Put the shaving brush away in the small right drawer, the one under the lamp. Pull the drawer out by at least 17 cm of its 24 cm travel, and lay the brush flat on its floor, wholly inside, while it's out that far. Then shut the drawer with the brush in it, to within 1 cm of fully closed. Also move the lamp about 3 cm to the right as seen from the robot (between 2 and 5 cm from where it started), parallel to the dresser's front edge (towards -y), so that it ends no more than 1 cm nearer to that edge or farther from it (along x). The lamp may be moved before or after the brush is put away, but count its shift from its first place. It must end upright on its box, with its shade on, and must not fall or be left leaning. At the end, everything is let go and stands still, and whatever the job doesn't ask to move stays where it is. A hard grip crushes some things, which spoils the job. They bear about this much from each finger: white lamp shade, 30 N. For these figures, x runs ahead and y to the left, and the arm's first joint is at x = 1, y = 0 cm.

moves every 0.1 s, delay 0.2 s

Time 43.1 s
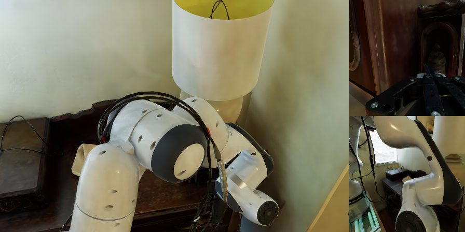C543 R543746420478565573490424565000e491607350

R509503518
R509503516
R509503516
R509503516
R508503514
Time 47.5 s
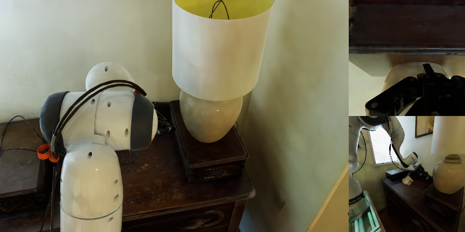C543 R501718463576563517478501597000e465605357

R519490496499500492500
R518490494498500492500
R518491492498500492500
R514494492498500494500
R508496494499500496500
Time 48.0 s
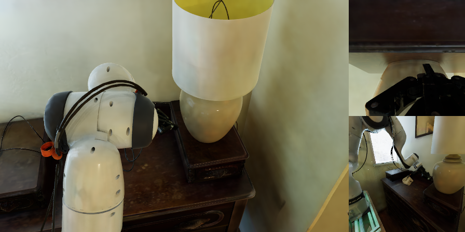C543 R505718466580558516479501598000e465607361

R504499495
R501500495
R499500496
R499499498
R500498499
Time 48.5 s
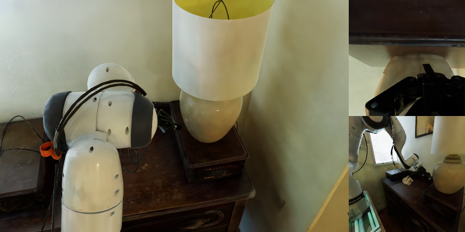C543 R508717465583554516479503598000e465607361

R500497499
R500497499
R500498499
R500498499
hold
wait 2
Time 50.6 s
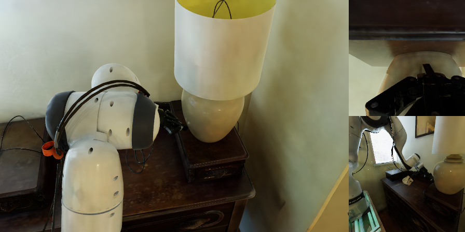C543 R514717464583554515481502598000e466607361

R533495519
R527496518
R521496517
R517497516
R515497515
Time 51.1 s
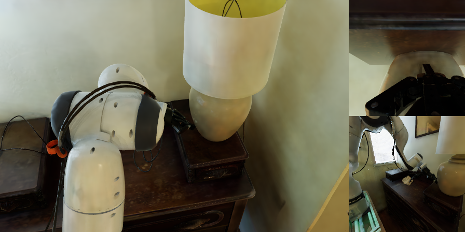C543 R521717465582555515481502598000e468608361

R515497515
R514498513
R513499511
R510499509
R507500507
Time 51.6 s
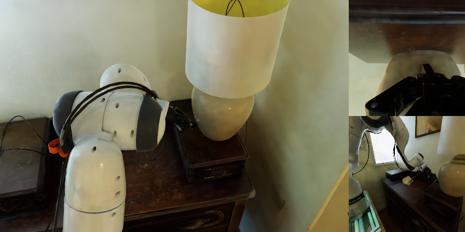C543 R523716467582554515480502598000e469608362

R505501505
R503501503
R502502502
R501502501
hold
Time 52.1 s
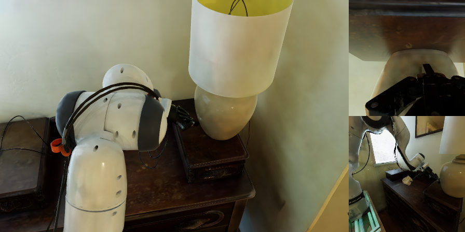C543 R525716468583554516479503598000e470609362

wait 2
R486501496
R473500493
R455498488
R438497482
R425490473499501503535
R419483463499503507535
R423476457498503509540
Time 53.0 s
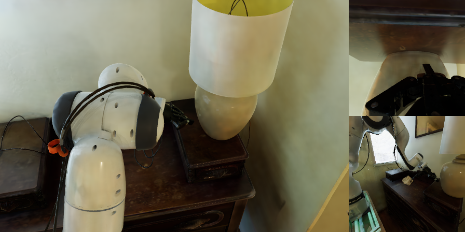C543 R517715470582554518477503597001e467608362

R429471454497503510540
R445475456497503508540
R458481460497502507540
R473492466497502504540
R482499471496502503540
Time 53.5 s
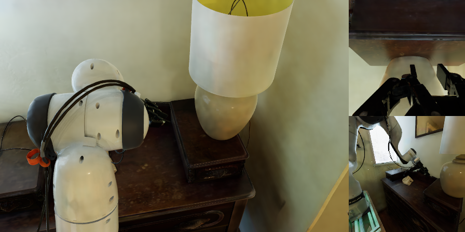C543 R494707465577561518477501597042e461602354

R486504474497502502533
R487505477497502502524
R487505478497502502515
R487504479497502502507
R488502482498502501500
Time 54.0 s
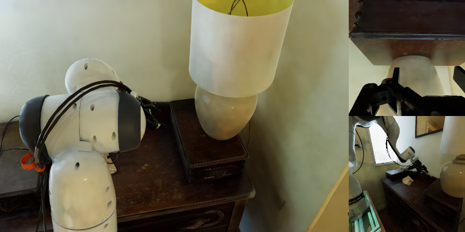C543 R491705462576563517477501597085e460600350

R491499487
R495498492
R499498497
hold
R502501502
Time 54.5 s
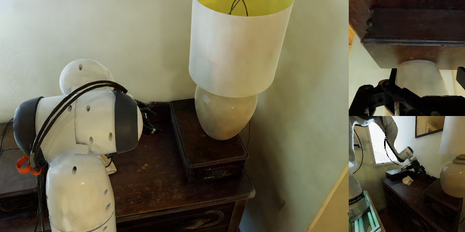C543 R488705456575564515478503598088e459598348

R501502502
R501502502
R501502502
R501502502
R501502502
R501502502
R501502502
R500502502
R500502502
R500502502
R500501503
R500501503
R500500503
R500499503
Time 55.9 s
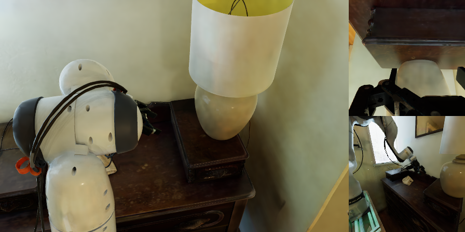C543 R488705456575564514479503598088e459598348

R500499502
hold
hold
hold
hold
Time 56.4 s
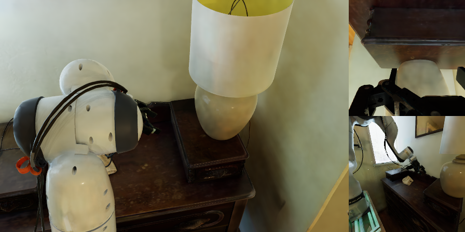C543 R488705457575564514479503598088e459598348

R504498488498498508481
R507497475495497516481
R510494461493496524461
R513487450492494528471
R513483444493493530460
R513483441494493531467
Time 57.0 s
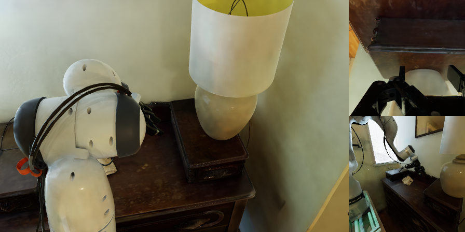C543 R490707452564576510479505598062e461596344

R515487443494493531460
R518491446494492530463
R526495452504492526470
R532498457514492522480
R540502460522493519489
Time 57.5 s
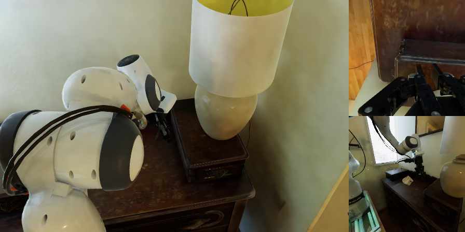C543 R498703435529596503472505596015e462590326

R545503460526494517500
R550504463528495516500
R548503468528496514500
R532502478521496510500
R530502485521496509500
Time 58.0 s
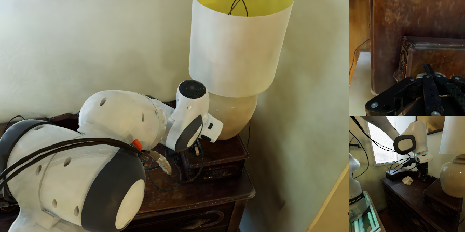C543 R518705423502595530469472591000e465589314

R516500494516497506500
R527502496519497508500
R539503500521498511500
R552505504524498514500
R565505514524502515500
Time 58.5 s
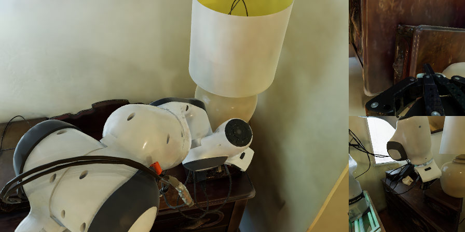C543 R531706417490585552473447580000e471590313

R573507524522506515500
R575511537519509516500
R574517545517510517500
R571522550516510518500
R567523553516510519500
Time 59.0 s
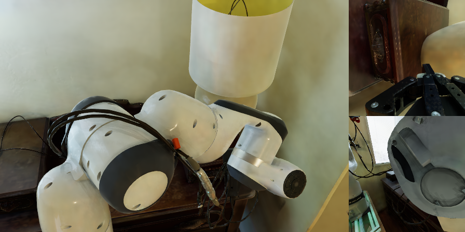C543 R550704420479560577492421560000e478593330

R557522553515507518500
R548517552513505517500
R535512553509501513500
R526507553507497510500
R517504555505495508500
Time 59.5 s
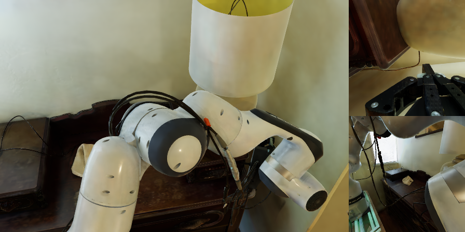C543 R573709437479537590516410541000e493613356

R511503555504494507500
R507503552504494506500
R505503549504494505500
R504503543503496505500
R503502538502498504500
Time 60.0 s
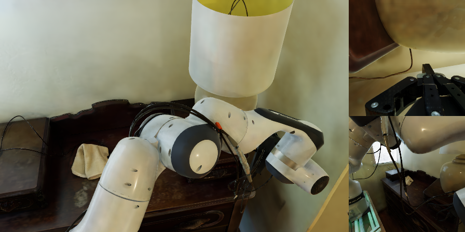C543 R578712458471529591522409536000e502628364

R502500535501499503500
R502499534
R503499531
R504500528500503502500
R505500519500503502500
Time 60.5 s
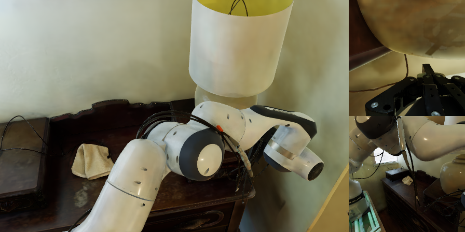C543 R576713470466527590522409535000e505636368

R506500512500503502500
R507499507500503502500
R508498505500503501500
R508498504499503501500
R507498503499503501500
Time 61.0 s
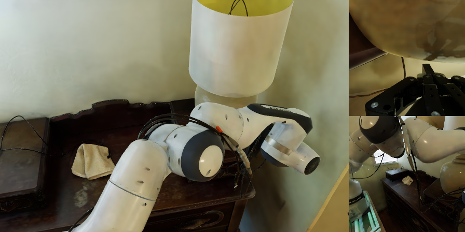C543 R575714477465526590522409535000e505639369

R506498502500503502500
R503499502
R502499501
hold
hold
